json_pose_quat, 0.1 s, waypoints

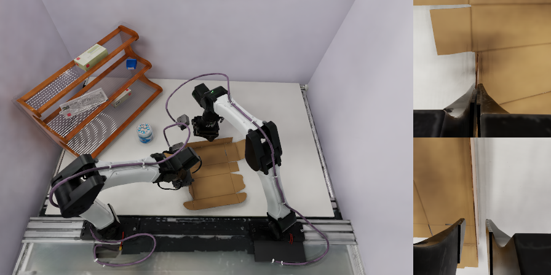R 363 -51 76, -8 22 -97, 99 16 -4, 26. L 174 28 39, 36 -24 -90, 19 -93 32, 2. Camera -184 1 969, 52 -4 -85, 0 -100 5
{"right": {"position": [0.363, -0.051, 0.076], "rotation": [0.103, -0.645, -0.755, -0.060], "gripper": 0.026}, "left": {"position": [0.174, 0.028, 0.039], "rotation": [0.146, 0.967, 0.125, 0.166], "gripper": 0.002}}

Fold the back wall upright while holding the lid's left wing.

{"right": {"position": [0.359, -0.061, 0.090], "rotation": [0.129, -0.742, -0.656, -0.047], "gripper": 0.020}, "left": {"position": [0.170, 0.024, 0.038], "rotation": [0.156, 0.968, 0.130, 0.150], "gripper": 0.000}}
